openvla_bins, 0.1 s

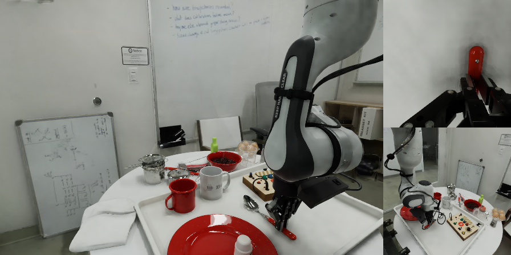R 251 274 567, 0 96 29, -88 13 -45, 14. Camera 429, -2 -97 -24

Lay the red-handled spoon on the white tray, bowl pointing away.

128 128 129 129 129 129 16
